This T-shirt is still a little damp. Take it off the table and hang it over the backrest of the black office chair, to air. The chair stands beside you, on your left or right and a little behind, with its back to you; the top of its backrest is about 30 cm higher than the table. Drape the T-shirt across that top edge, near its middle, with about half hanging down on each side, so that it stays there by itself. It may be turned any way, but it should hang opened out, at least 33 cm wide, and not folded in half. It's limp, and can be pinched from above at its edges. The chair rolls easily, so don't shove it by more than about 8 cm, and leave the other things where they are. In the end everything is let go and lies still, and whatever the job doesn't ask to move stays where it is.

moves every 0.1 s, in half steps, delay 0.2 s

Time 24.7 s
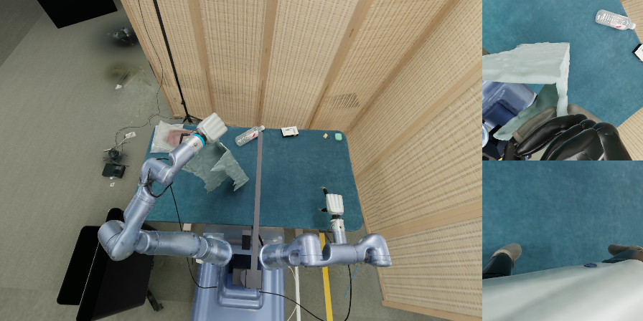C563 R610790339465582545509455589100e626718266 L473684368513598514564481574009e420658265

L443490483504478502496
L437492477504474500496
L443492481504478502496
L443490481504478502496
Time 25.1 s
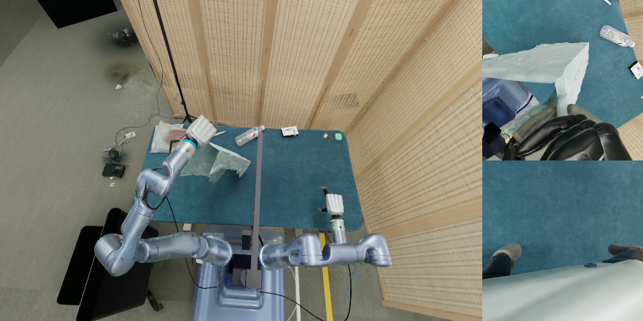C563 R610790339465582545509455589100e626718266 L461682364511598519550478584009e421659256

L439492477504474500496
L445492481504476502496
L445492479504476502496
L437492475504474500496
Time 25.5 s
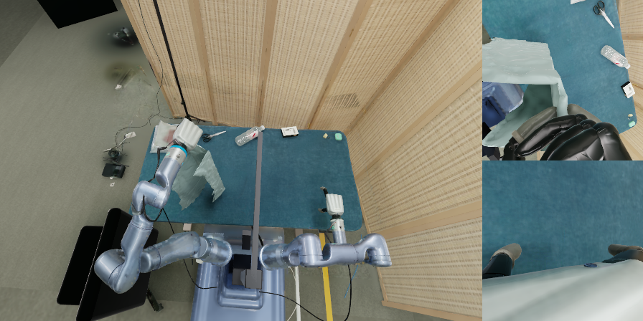C563 R610790339465582545509455589100e626718266 L451681360508597523538476589009e424660248

L443492481502478500496
L443492481502476500496
L437492475504472500496
L447492478504478502496
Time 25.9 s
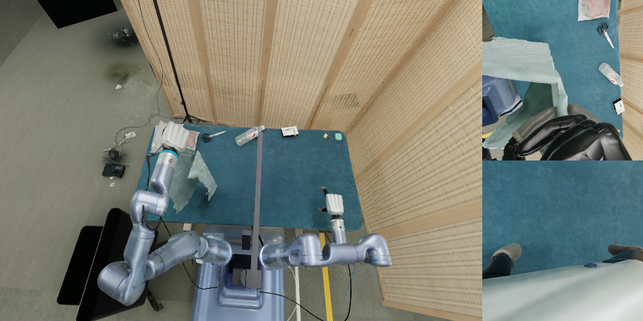C563 R610790339465582545509455589100e626718266 L439679356504597526520474594009e430662241

L447492478502476500496
L439492473504472500496
L451492478504478502496
L453494474504476500496
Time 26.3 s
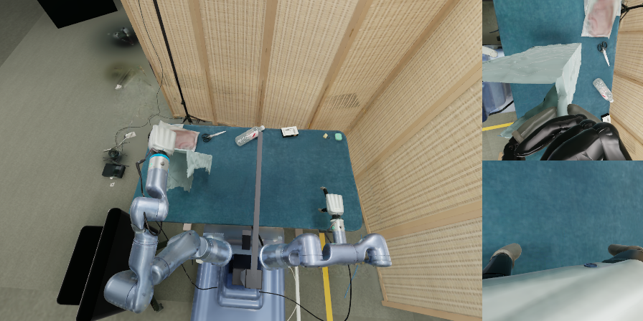C563 R610790339465582545509455589100e626718266 L427677351499596529503471596009e436662236

L442492469504470500496
L455494476502478502496
L459496474502478500496
L448496464504470498496
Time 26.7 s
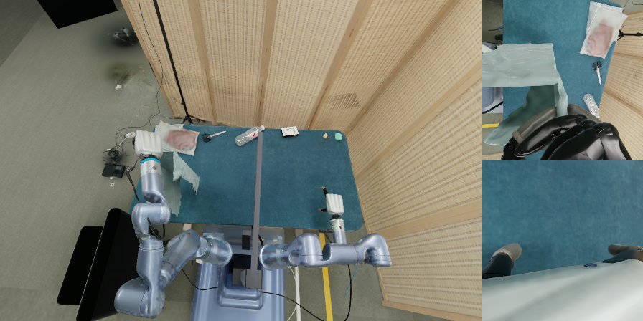C563 R610790339465582545509455589100e626718266 L418676346494595531487469594009e444663233

L461494474502478502496
L463496470500482502496
L454496460500480500496
L454496460500480500496
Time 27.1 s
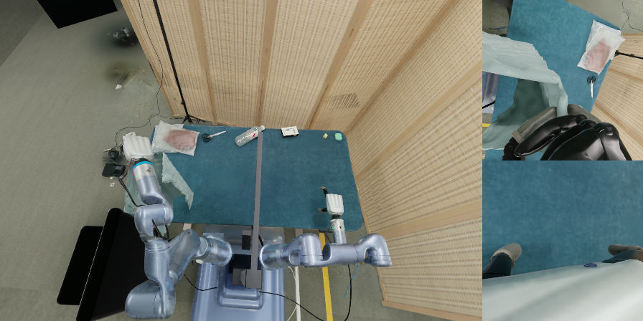C563 R610790339465582545509455589100e626718266 L410675340490595531473467591009e450663232

L458494458500484500496
L454494450500484500496
L451494442500484498496
L470494463500490500496
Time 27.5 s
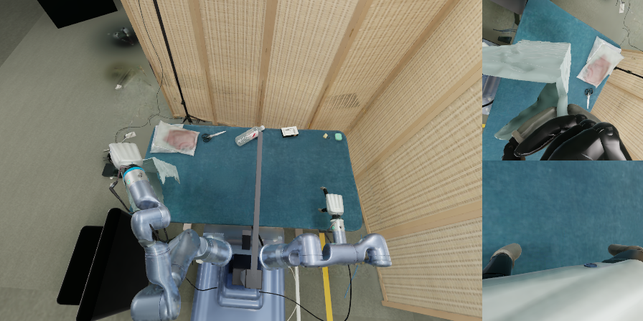C563 R610790339465582545509455589100e626718266 L400675331487595529461468586009e452664230

L474496461500490500496
L470498447500486498496
L463498434500482498496
L476498457500490500496
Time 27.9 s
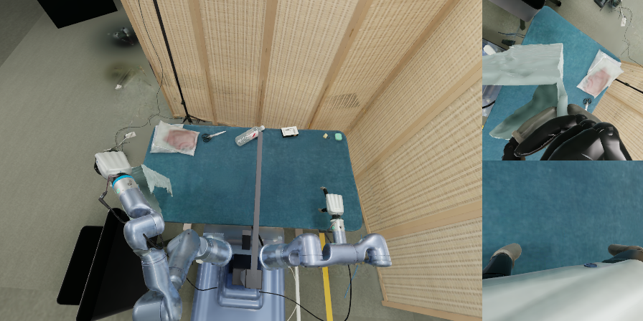C563 R610790339465582545509455589100e626718266 L394675322485595527453469583009e453667228

L478498457500490500496
L475500443500486500496
L471500431500482498496
L480498455500488498496
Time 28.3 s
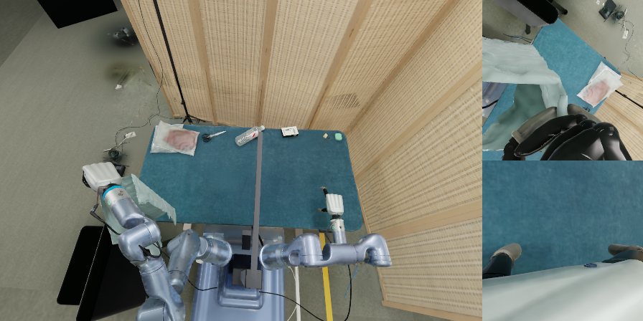C563 R610790339465582545509455589100e626718266 L389675313483595525447470579009e455669225

L478498457500486500496
L471500445498480500496
L465502432498476500496
L478500457500486500496
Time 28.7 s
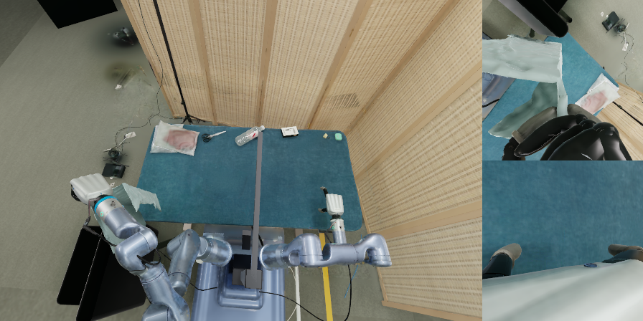C563 R610790339465582545509455589100e626718266 L384675302481596523439470573009e457671224

L474502457498488500496
L463504446498484500496
L463504442498484500496
L460504448498484500496
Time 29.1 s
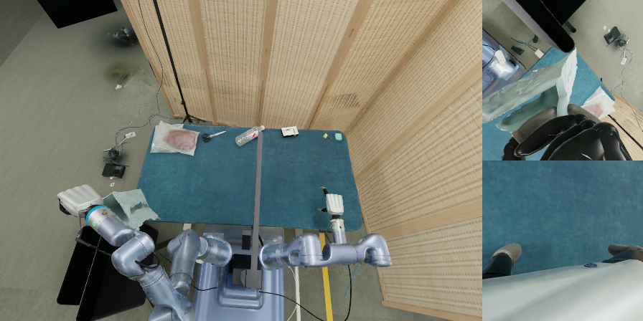C563 R610790339465582545509455589100e626718266 L379675293480596520431471566009e460672223

L456506454500482498496
L458506458500484498496
L475502475500490500496
L479502481500492500496
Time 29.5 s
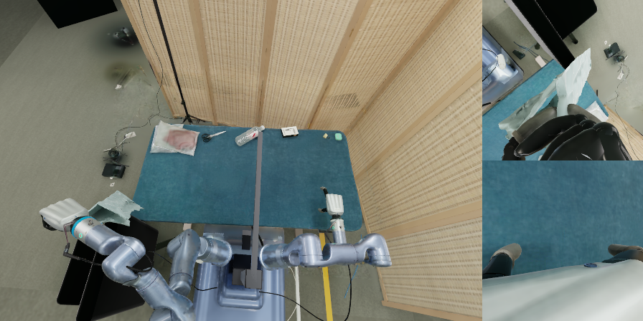C563 R610790339465582545509455589100e626718266 L370677281478596517423473557009e460672224

L475504481500490500496
L475504479498490500496
L481502485498492500496
L485502487500494500496
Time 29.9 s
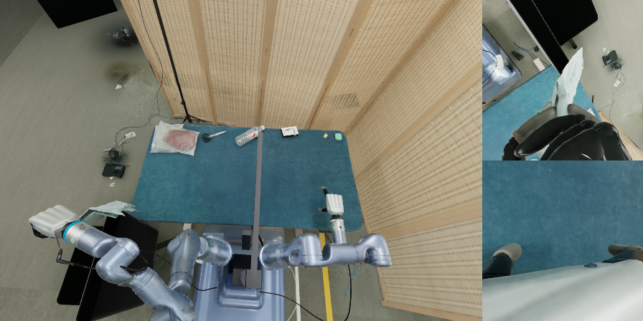C563 R610790339465582545509455589100e626718266 L365678278477596515419473552009e460670225

L485500489500494500496
L487500489500494500496
L487502489498494500496
L487502487
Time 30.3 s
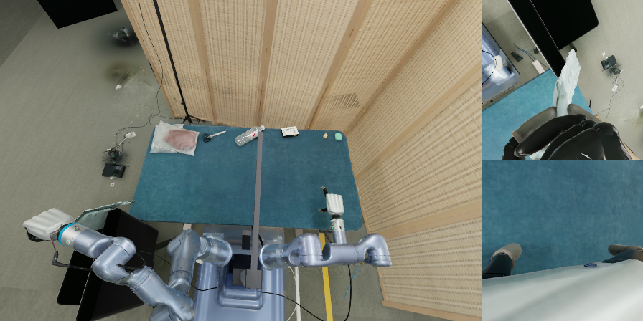C563 R610790339465582545509455589100e626718266 L363678276477596515417473549009e460669226

L490500490498496500496
L494498496
hold
hold
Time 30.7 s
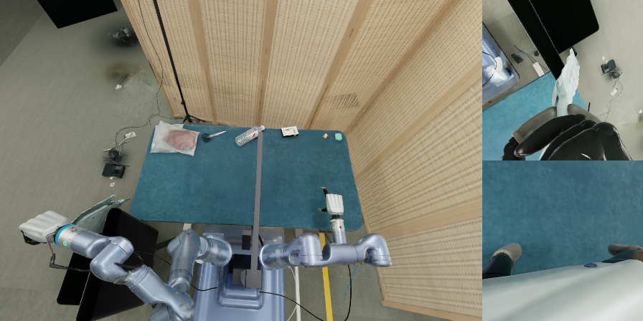C563 R610790339465582545509455589100e626718266 L361679274477596513416474547009e460669227

hold
hold
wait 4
L517494523500502500496
L534488548500506500496
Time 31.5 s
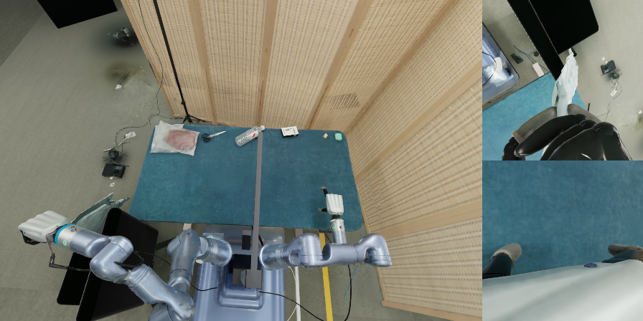C563 R610790339465582545509455589100e626718266 L361678274477596513416474547009e461668227

L532494547500506500496
L532496543500506498496
L538492550498506498496
L532492545
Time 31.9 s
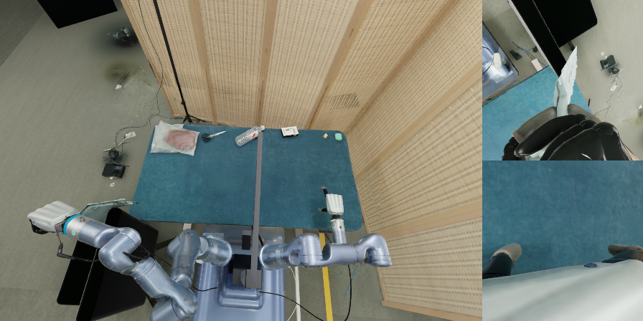C563 R610790339465582545509455589100e626718266 L367676282477596514418473550009e463666230

L532494541498504500496
L538492546500506500496
L532494541500506500496
L536496536498506498496
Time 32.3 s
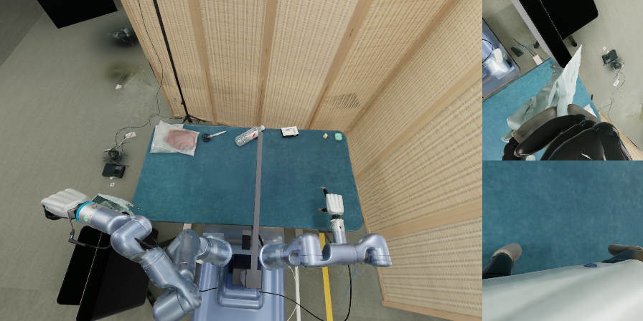C563 R610790339465582545509455589100e626718266 L374674293477596515420473553009e465663234

L546494542498506498496
L540494536
L542496532498506500496
L552496536498508498496
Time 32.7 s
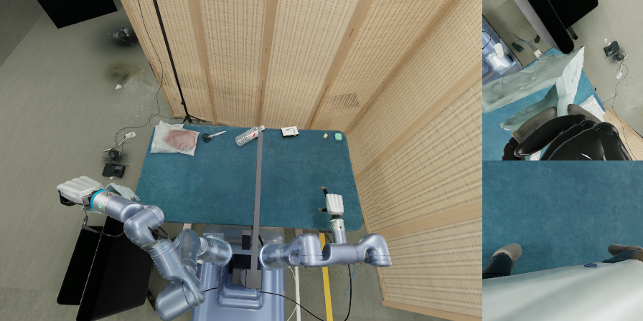C563 R610790339465582545509455589100e626718266 L381672300478596516422473556009e467662236

L535496524
L537498520500504500496
L555498525500506500496
L541498520500506500496
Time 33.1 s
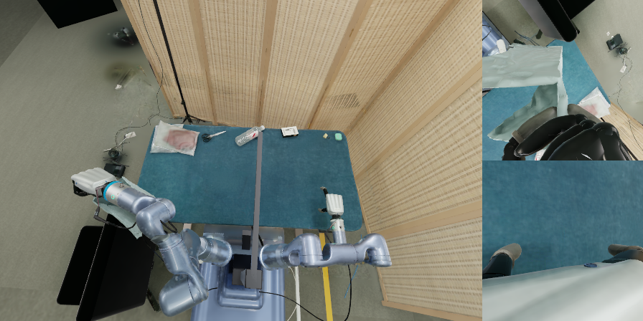C563 R610790339465582545509455589100e626718266 L390672306480597516424474560009e470661239

L535498514500504498496
L543500516498506498496
L545498520500506500496
L524500509
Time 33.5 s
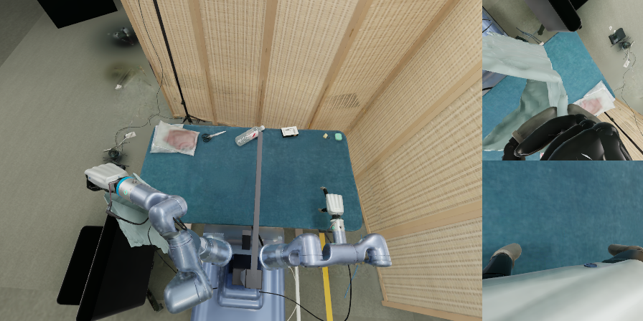C563 R610790339465582545509455589100e626718266 L399671311481597517427475563009e472661240

L518500507500502500496
L520500507498504500496
L522500509
L518500507
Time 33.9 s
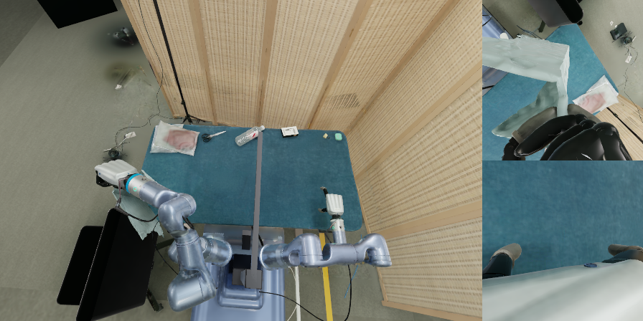C563 R610790339465582545509455589100e626718266 L403671313481597517428475565009e474662240

L516500505500502498496
L516500505
L514502505
L514502505500502500496
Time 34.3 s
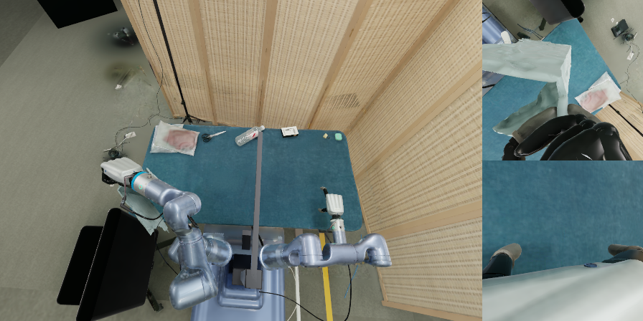C563 R610790339465582545509455589100e626718266 L407670315482597517429475566009e475662241

L510500502
L506500500
hold
hold
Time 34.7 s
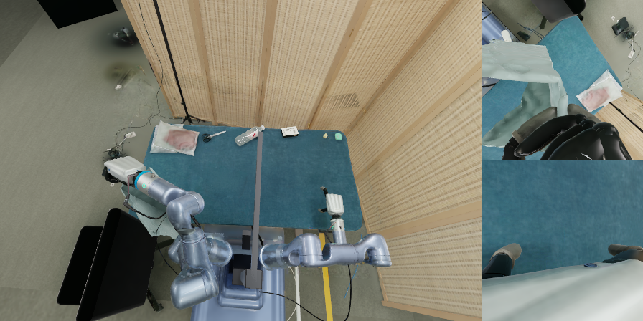C563 R610790339465582545509455589100e626718266 L409671315482597517430475566009e475662241

hold
hold
hold
hold
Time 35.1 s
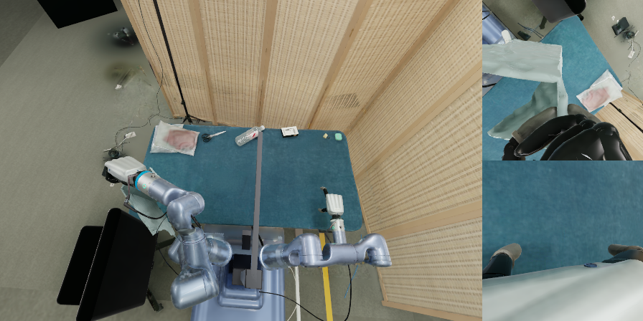C563 R610790339465582545509455589100e626718266 L409671315482597517430475566009e475662241

hold
hold
hold
hold
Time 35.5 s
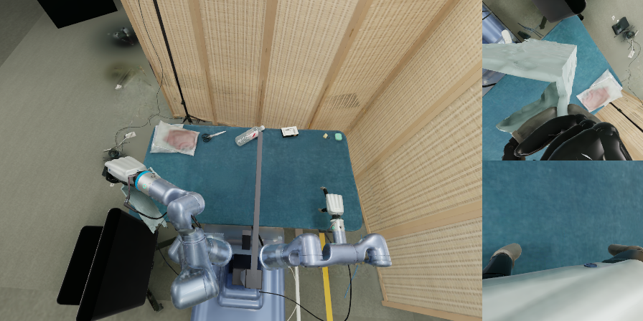C563 R610790339465582545509455589100e626718266 L409671315482597517430475567009e475662241

hold
hold
hold
hold
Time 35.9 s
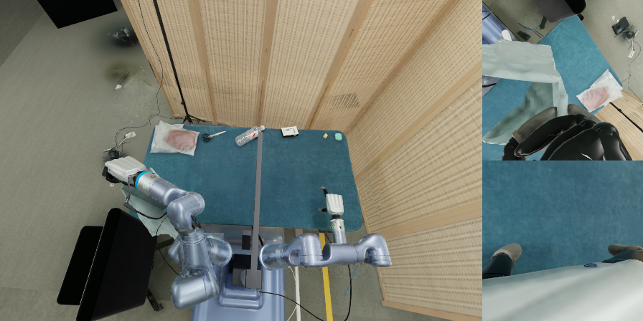C563 R610790339465582545509455589100e626718266 L409671315482597517430475567009e476662241

hold
hold
hold
hold
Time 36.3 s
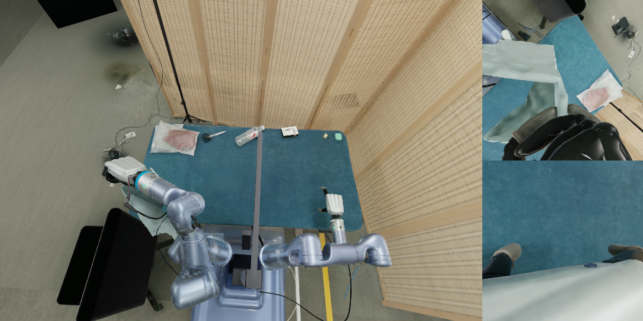C563 R610790339465582545509455589100e626718266 L409671315482597517430475567009e476662241

hold
hold
hold
hold
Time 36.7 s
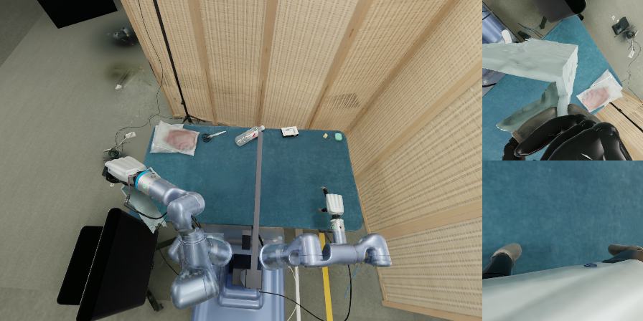C563 R610790339465582545509455589100e626718266 L409671315482597517430475567009e476662241

hold
hold
hold
hold
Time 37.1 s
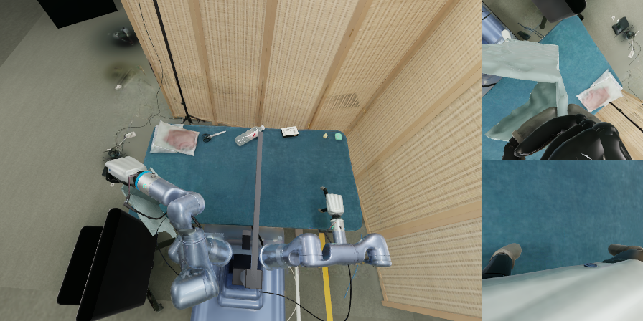C563 R610790339465582545509455589100e626718266 L409671315482597517430475567009e476662241

hold
hold
hold
hold
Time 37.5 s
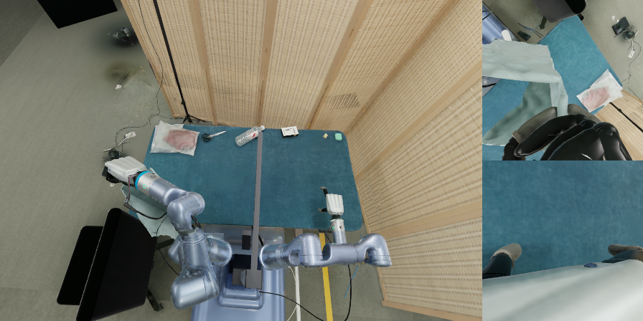C563 R610790339465582545509455589100e626718266 L409671315482597517430475567009e475662241

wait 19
L495502470500498500496
L487502443500494500496
L488500453500494500496
L490500452500494502496
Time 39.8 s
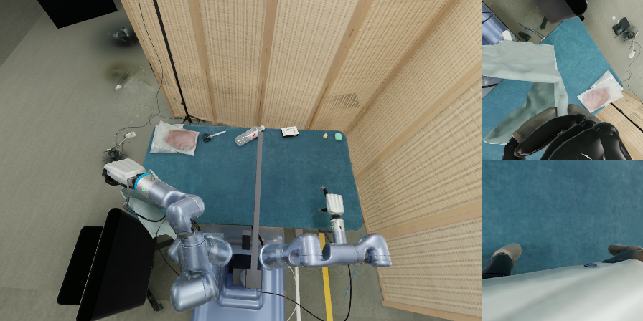C563 R610790339465582545509455589100e626718266 L408671310482597517428475565009e475664238

L487502439500494502496
L490500450
L490500452500494500496
L487502439500492500496
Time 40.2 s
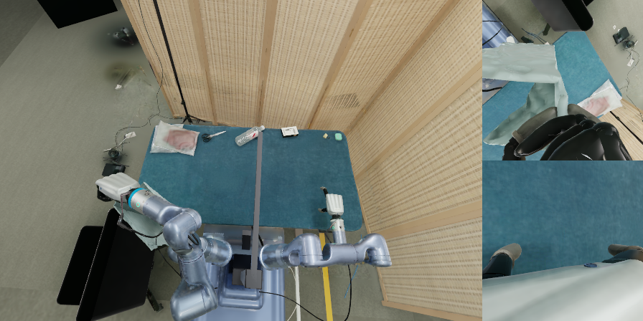C563 R610790339465582545509455589100e626718266 L406671301481597516426475563009e475667233

L488502453500494500496
L488502455500494500496
L483504441500492500496
L486502451500494500496
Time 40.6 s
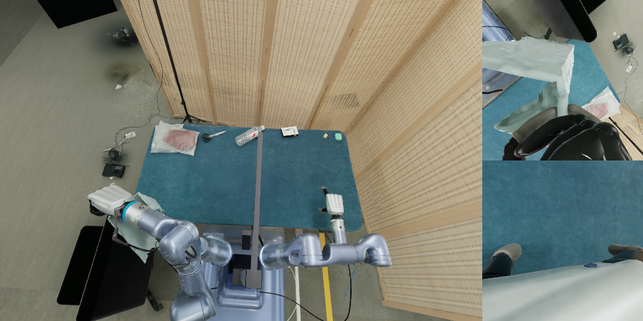C563 R610790339465582545509455589100e626718266 L404671291480597516424475560009e474671229

L476504459500494500496
L464506450500492500496
L472504461500492502496
L465504474
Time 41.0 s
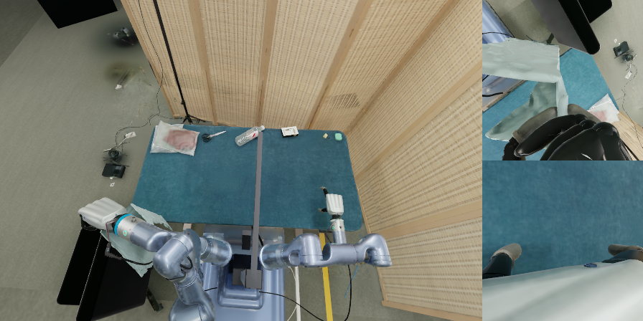C563 R610790339465582545509455589100e626718266 L399672281480597514421475556009e473674225

L447506472502496502496
L431510477502494500496
L430510491
L428512499498496500496
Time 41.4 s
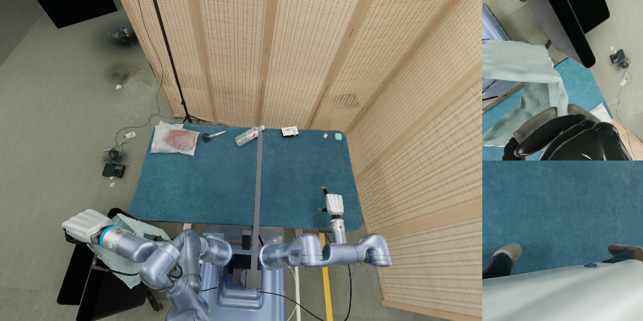C563 R610790339465582545509455589100e626718266 L390674274478597514419474552009e470676223

L428512503
L434510505498498502496
L444508505500498502496
L456506506
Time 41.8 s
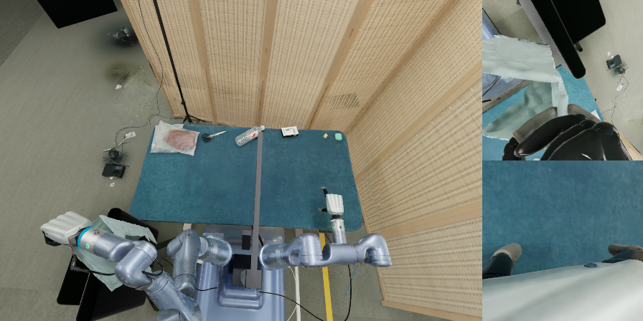C563 R610790339465582545509455589100e626718266 L374676273478597513417474549009e463674223

L474504503
L478502503500498500496
L476502501
L478502501
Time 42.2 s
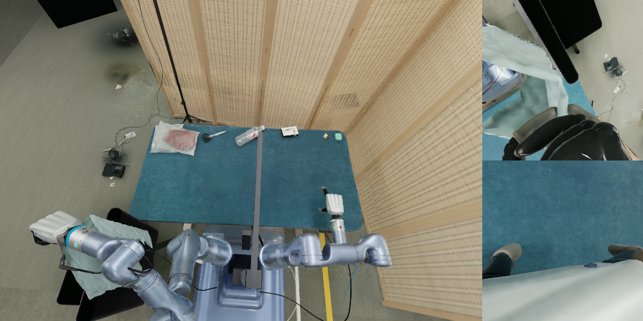C563 R610790339465582545509455589100e626718266 L368678274477596514417474548009e460672223

L480500501
L482500503
L484500501
L484500501500498502496
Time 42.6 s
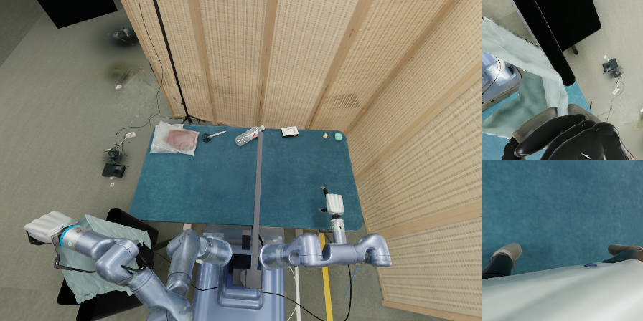C563 R610790339465582545509455589100e626718266 L364678274478597513416474548009e458671224

L484498501
L490500500
L494500500
hold
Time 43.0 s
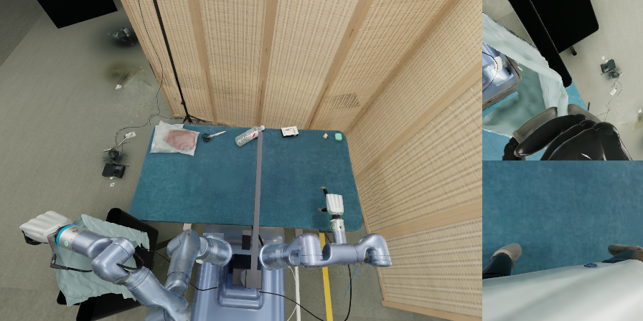C563 R610790339465582545509455589100e626718266 L362679274477596513416473547009e457670224

hold
hold
hold
hold
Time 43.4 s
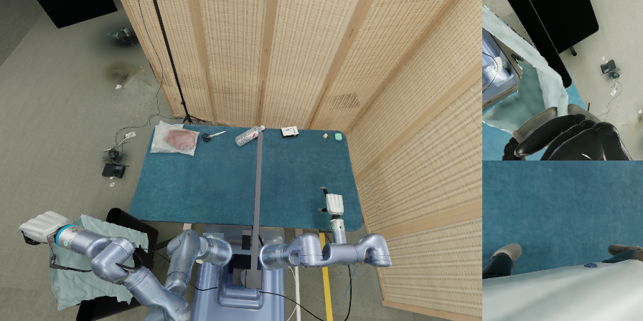C563 R610790339465582545509455589100e626718266 L361679274477596513416473547008e457670225

hold
hold
hold
hold
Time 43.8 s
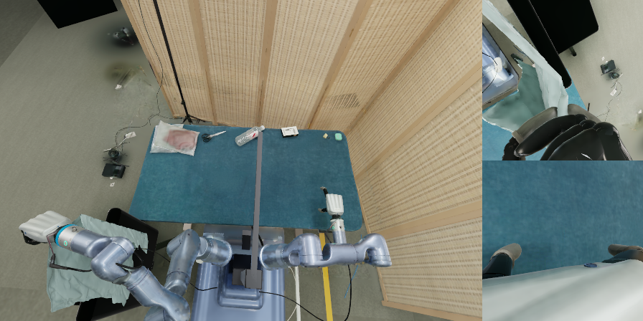C563 R610790339465582545509455589100e626718266 L361679274477596513416473547008e457670225

hold
hold
hold
hold
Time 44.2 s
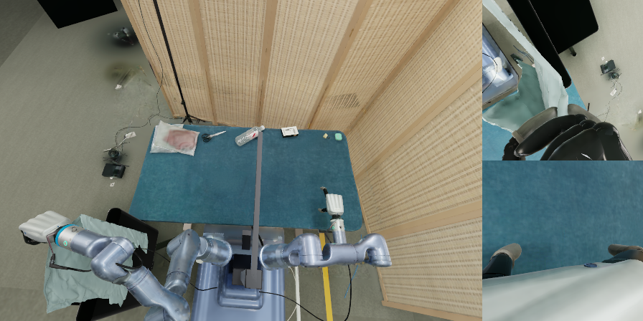C563 R610790339465582545509455589100e626718266 L361679274477596513416473547008e457670225

hold
hold
hold
hold
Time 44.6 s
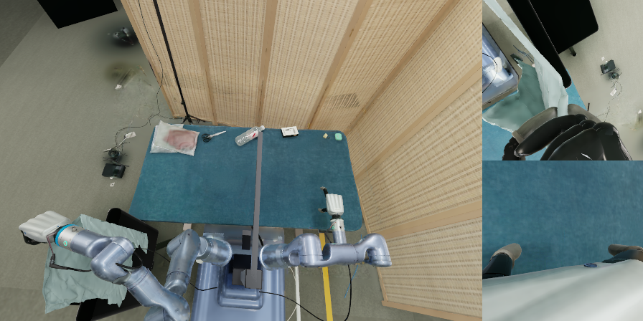C563 R610790339465582545509455589100e626718266 L361679274477596513416473547008e457670225

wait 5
L504500498498490500496
L506500494498480502496
L506500494494476504496
L506500490494474506496
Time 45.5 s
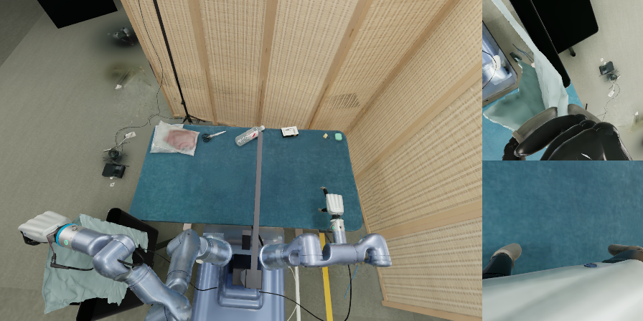C563 R610790339465582545509455589100e626718266 L362678274475596512413472541008e460667228

L506500490492476506496
L506500490492476504496
L506500490494474504496
L505504488494474502496
